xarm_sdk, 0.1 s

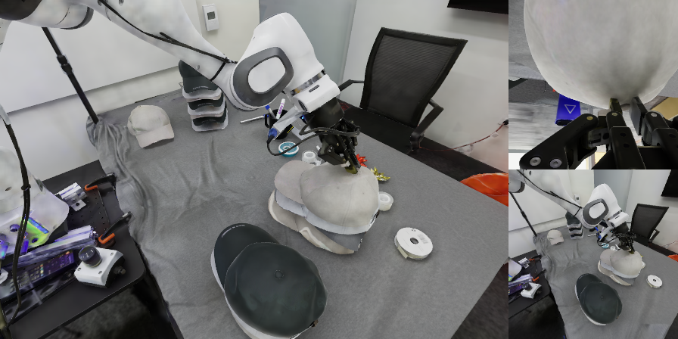R 673 -485 232, 22 -56 -80, 96 29 6, 16. Camera 265 -715 617, 40 63 -67, 81 -58 -6
arm.set_servo_cartesian([673.1, -484.7, 232.2, 175.6, 36.8, 104.0])
arm.set_gripper_position(159)

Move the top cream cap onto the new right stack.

arm.set_gripper_position(539)
